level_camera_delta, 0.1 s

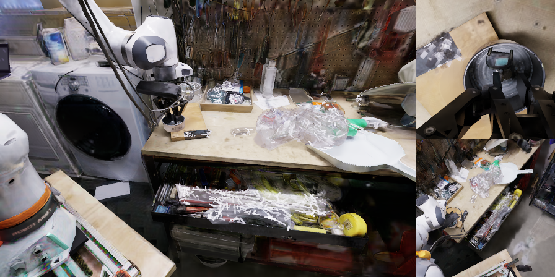R -145 406 674, 0 100 0, -94 0 34, 24. Camera 453, -1 59 80, 100 2 0

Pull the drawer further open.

R502473500500500500499
